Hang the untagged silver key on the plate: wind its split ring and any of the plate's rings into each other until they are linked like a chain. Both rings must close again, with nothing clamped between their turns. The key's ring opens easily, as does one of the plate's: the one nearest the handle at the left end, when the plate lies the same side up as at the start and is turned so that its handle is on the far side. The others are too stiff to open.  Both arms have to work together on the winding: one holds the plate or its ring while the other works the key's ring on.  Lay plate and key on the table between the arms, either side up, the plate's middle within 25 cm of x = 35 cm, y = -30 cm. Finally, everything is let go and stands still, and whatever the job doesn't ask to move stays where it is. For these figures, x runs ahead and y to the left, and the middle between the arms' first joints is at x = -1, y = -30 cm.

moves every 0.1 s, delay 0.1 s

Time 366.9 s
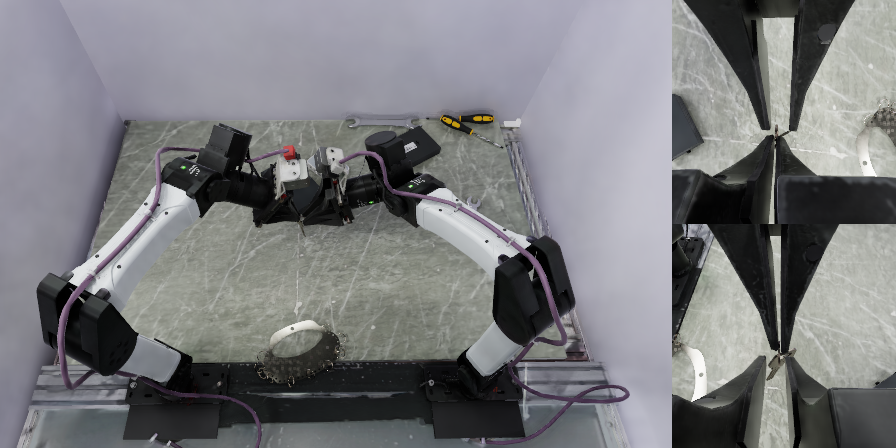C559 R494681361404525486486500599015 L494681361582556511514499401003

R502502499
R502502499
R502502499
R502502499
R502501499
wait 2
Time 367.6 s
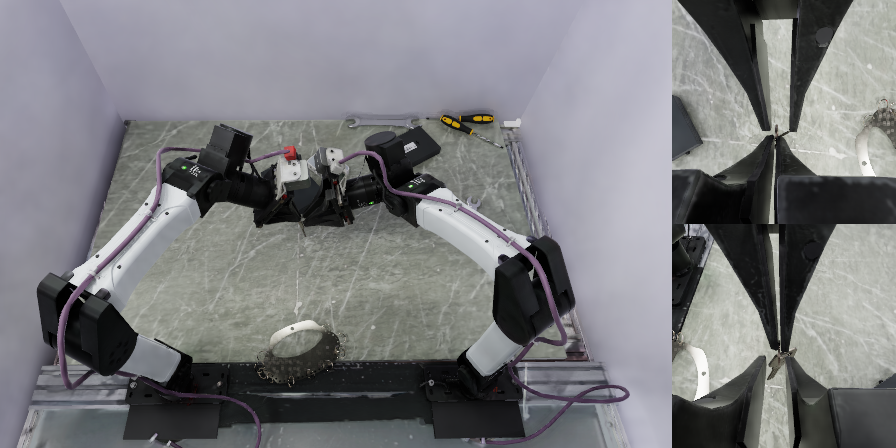C559 R495682361404526486486502599015 L494681361582556510513499401003

hold
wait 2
R500499502
R499499503
R498499503
R499500502
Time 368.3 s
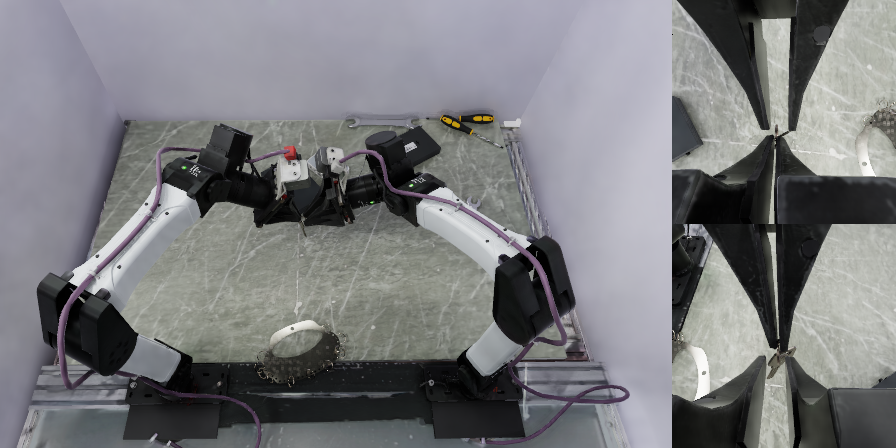C559 R495681362404526486486502599015 L495681361582556510513499401003

R499502501
R499503500
R499503500
R499502500500500500493
R500502500500500500493
R500501500500500500490
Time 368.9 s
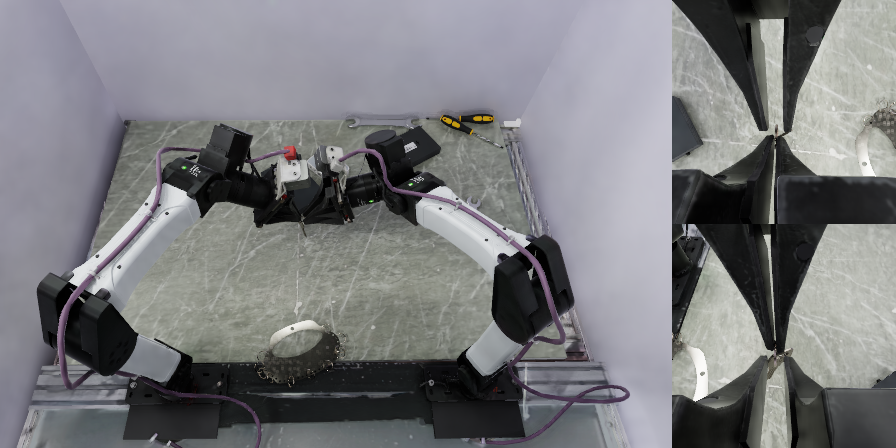C559 R495681362404526486486502599010 L495681361582556510513499401003

R500501500500500500493
hold
hold
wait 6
L500500500500500500514
L500500500500500500513
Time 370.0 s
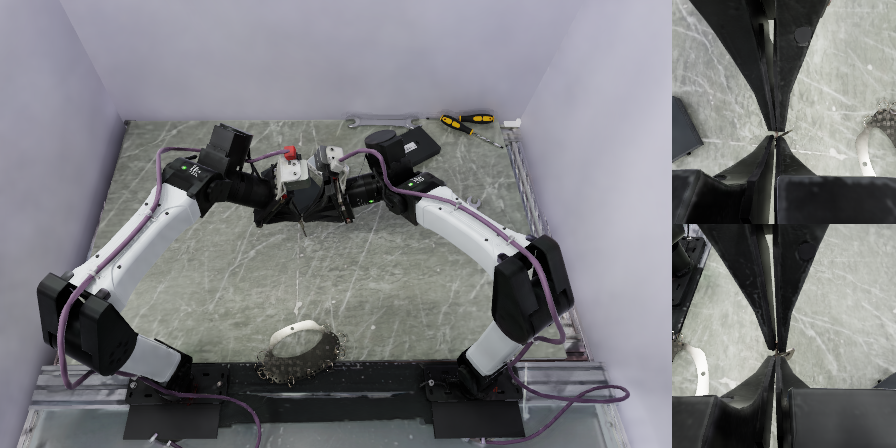C559 R495681362404526486486502599002 L495681361582556510513499401003

L500500500500500500512
hold
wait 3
L498502499501500494500
L497501499501500489500
L495503499502500484500
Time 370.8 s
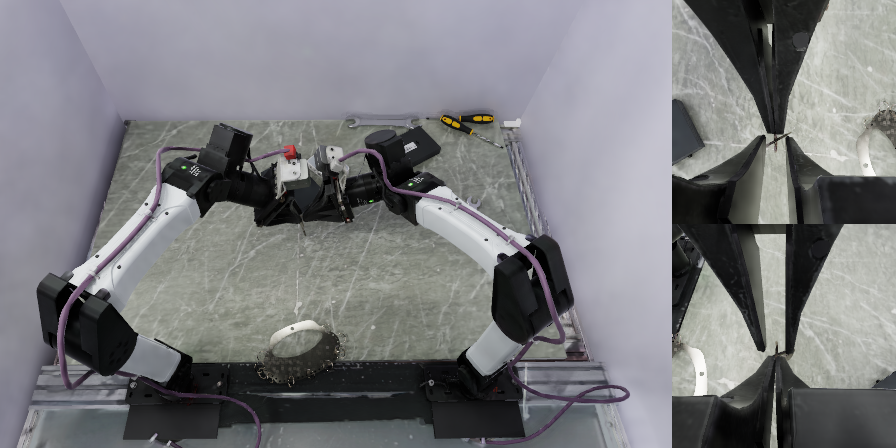C559 R495681362404526486486502599002 L495680361583555510513499401016

L493501499502499481500
L493497501503499479500
L496495501504500479500
L497494501504500478500
L498494501504500478500
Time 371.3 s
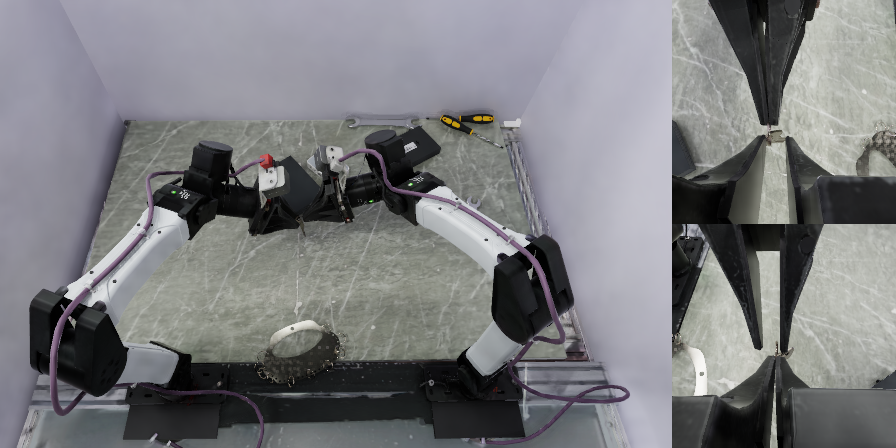C559 R495681362404526486486502599002 L493683360593535511512498401016

L497494501504500478500
L497493502504500478500
L497491502504500484500
L497490502504499490500
L498489503503499494500
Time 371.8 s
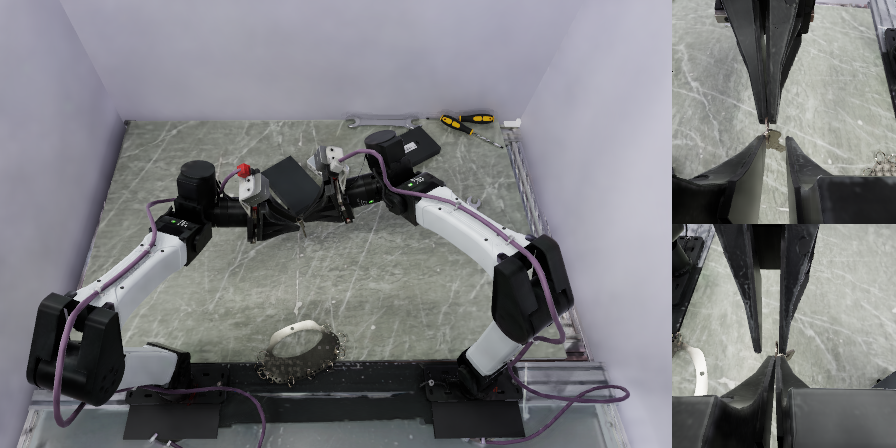C559 R495682362404526486486502599002 L493683359599513510511497401016

L496496502501498497500
L495501501499497499500
L495505501498497500500
L495506501498497500500
L496505501498497500500
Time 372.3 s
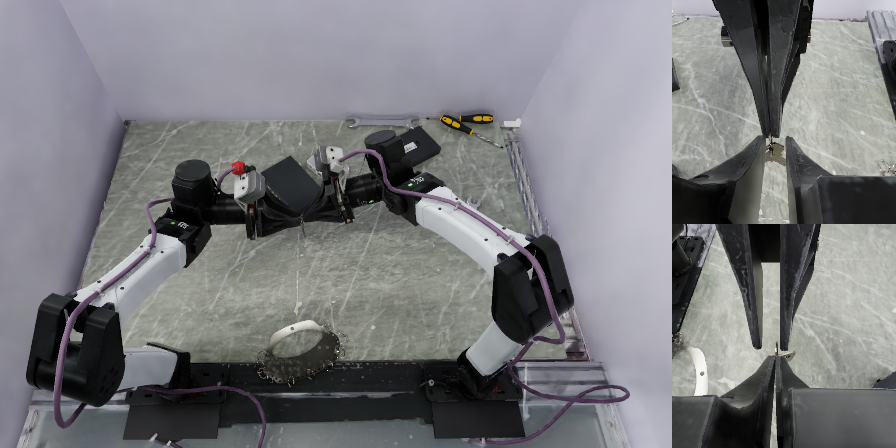C559 R495682362404526486486502599002 L493680360599509510510500400016

L498503502
L499501502
L500500502
L500500502
L500500502
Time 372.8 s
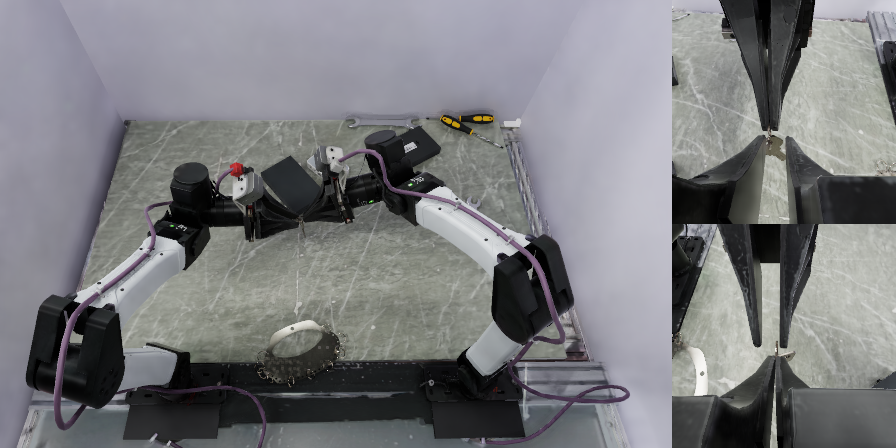C559 R495682362404526486486502599002 L493681360599509511511498401016

hold
hold
hold
hold
hold
